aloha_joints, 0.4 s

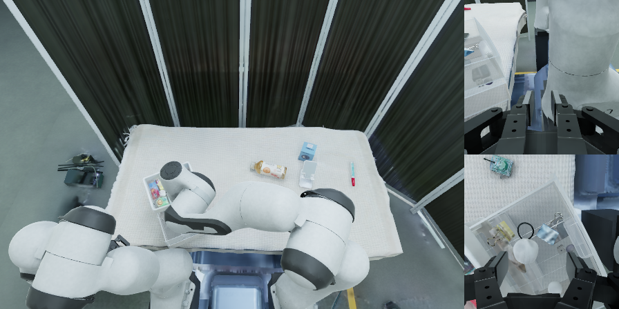R joints 39 -5 21 -134 0 129 108, 249 178 236, 2 -1 -100, -100 6 -3, 60. L joints 12 -10 65 -154 -4 88 122, 77 380 189, -7 -89 -46, -100 8 0, 20. Camera -161 -24 1243, 56 3 -83, 3 -100 -2
[0.205, -0.180, 1.130, -2.681, -0.069, 1.531, 2.135, 0.24, 0.689, -0.079, 0.362, -2.336, 0.002, 2.259, 1.893, 0.70]

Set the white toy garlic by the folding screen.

[0.205, -0.180, 1.130, -2.681, -0.069, 1.531, 2.135, 0.24, 0.711, -0.119, 0.357, -2.363, 0.053, 2.246, 1.494, 0.70]
